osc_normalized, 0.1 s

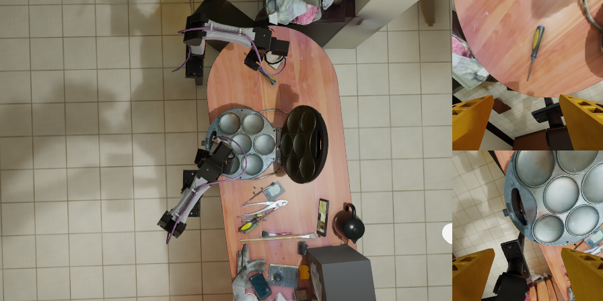R 98 -150 190, 6 17 -98, 97 -26 1, 92. L 273 282 186, 7 3 -100, -52 -85 -6, 92. Camera 88 -131 1990, 3 1 -100, 100 2 3

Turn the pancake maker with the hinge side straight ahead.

done
